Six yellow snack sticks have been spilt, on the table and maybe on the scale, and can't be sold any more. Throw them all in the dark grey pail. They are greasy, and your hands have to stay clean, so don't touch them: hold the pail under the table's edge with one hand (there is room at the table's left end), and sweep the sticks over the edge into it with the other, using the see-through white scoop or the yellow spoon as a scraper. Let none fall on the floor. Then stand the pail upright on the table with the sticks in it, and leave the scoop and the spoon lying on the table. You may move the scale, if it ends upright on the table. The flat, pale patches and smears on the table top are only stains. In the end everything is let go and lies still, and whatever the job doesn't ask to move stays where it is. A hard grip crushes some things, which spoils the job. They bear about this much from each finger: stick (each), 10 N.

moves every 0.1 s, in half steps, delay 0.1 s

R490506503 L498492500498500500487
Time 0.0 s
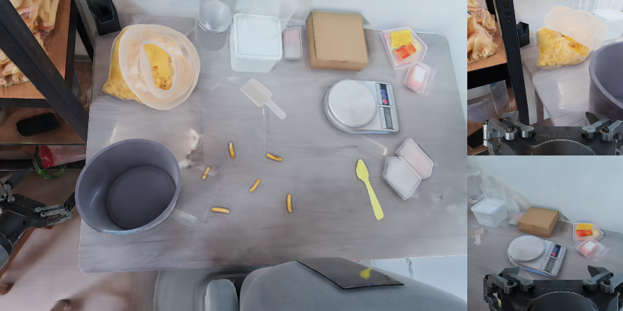C573 R662652298470560574593501538103e658620157 L437689290529560575593502463104e468662164

R479510508502498500500 L494486498498500500487
R471512510502496502500e508466497 L492480497498500500490e471470482
R473512510502496502500e510454495 L492482497e466462477
R484514501 L494492496
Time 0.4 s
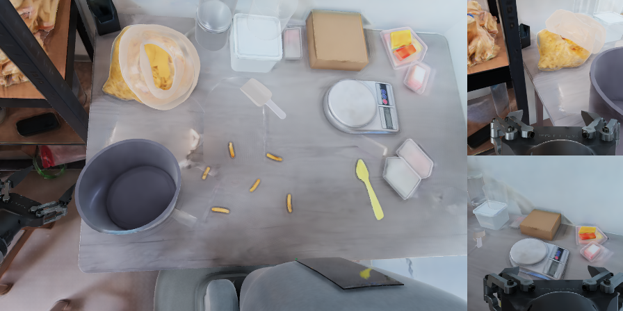C573 R659653300468558575592501539103e658618157 L436686290529561574593500463092e465659163

R482510503 L496494498498500500488
R477510508502498500500e508470501 L496490498498500500488e481476486
R469512510504496502500e512464501 L496486498498500500491e477468484
R471518506 L494490496
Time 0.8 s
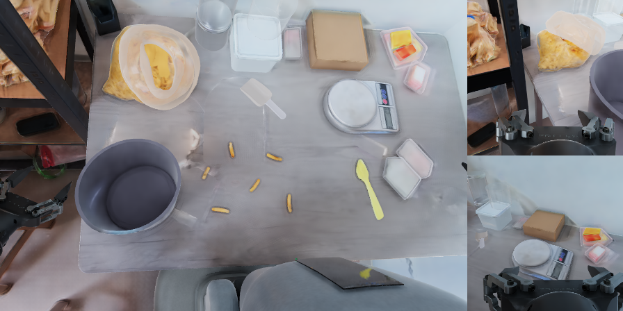C573 R655655301467557575592500540103e660613156 L435684290530561573593499463081e461655160

R473516508500496502500 L496490498
R471514510 L496488500
R473512510502496500500e513482509 L496488500498500500500e479472488
R477508508e511476507 L498490498e477466486
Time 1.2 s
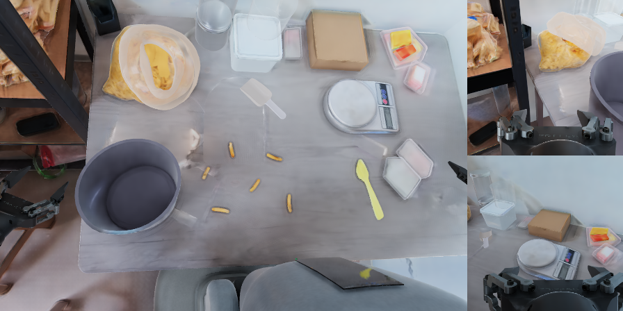C573 R650658303465556575591501542103e661611157 L434682290530562573593499463080e459652159

R478512504500496502500 L496494496496500500491
R473512508 L498492498498498500491
R471514510502496502500 L498488498498500500493
R471510510504496502500 L500488498e485474491
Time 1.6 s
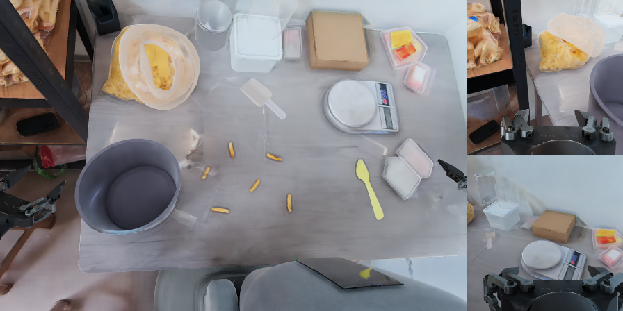C573 R645660305462555574590502544103e664609159 L434680289530563572593498464072e456647157

R473512510 L500488498e481468488
R471512510502496500500e513494511 L498490496498498500500
R471510510502494502500e515494513 L498488498
R477512506 L498488500498500500500
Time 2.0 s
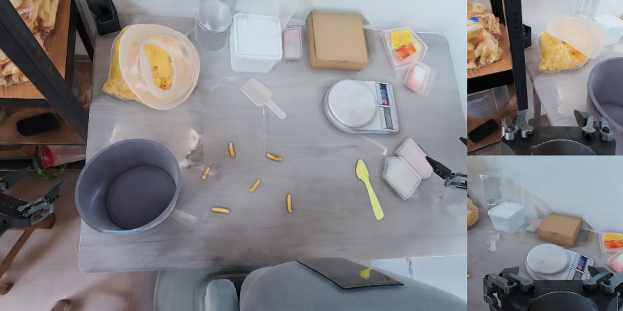C573 R640662307461554575589501546103e665609161 L434678289530564571593497464071e454643156

R477512508502498502494 L500490498496500500495e481466490
R473510510504496500494 L502490498498500500495e479460488
R471512510 L500492496
R473510510502496502500 L502490496498500500500
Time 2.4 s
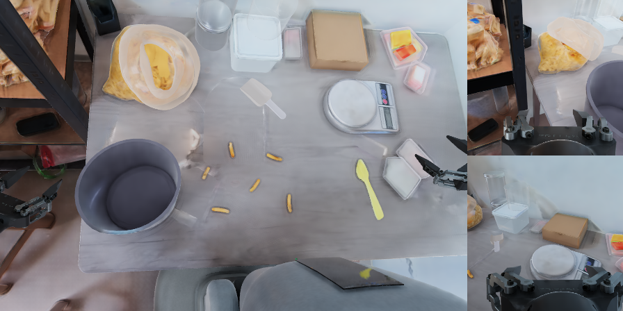C573 R635666309459553575588501547098e667610163 L434676288530564570593496464067e450638154

R471510510504496502500 L502488498e482468495
R475512510 L504488498496500500500e479460492
R473512510502496502500 L500492496
R473508510 L502490498
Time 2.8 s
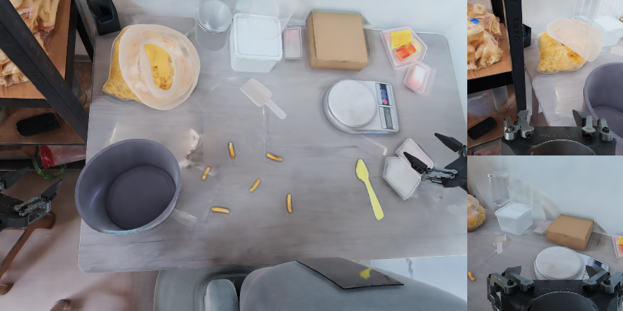C573 R631668310457551575587502549098e669610166 L435674288530566569593494465067e448633153

R479512510502498500500 L502490498498500500495e485462493
R477512510502496500500 L506490496496500498495e481450490
R471510508 L504494494
R475510510502498502500 L504494496496500500500
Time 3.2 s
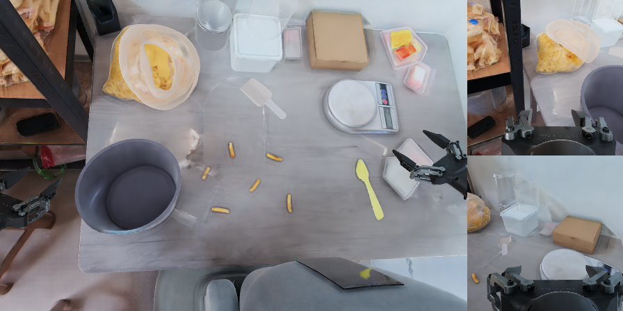C573 R625670312455550574586502551098e672611170 L436673287531567568593493465063e445626152

R471510510504496502500 L506492498e484458495
R473512510 L506490498496500500500e483444493
R477514510502496500500 L505494492
R477510508 L504494496496500500500
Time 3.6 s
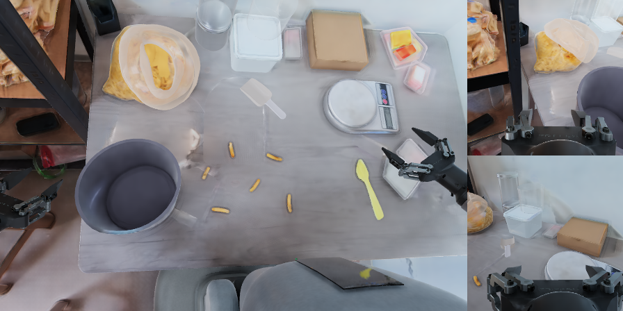C573 R620673314452548574585502553098e675612173 L437671287531568566593491465062e443619151

R481510509502498502500 L506496496e488456497
R477510510 L508496497498500500500e486442495
R477514510502496500500 L509500493494500500500
R473512510 L510498495
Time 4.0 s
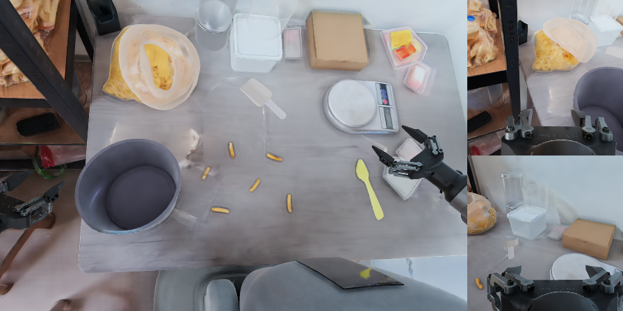C573 R616675316451547574584502554098e677612177 L438670286531569565593489466062e442612151

R477514510502498502500 L510496497496500500500e490458501
R475512510502496502500 L510496497e488444501
R477514510502496500500 L510500495496500500500
R479510510 L508500495
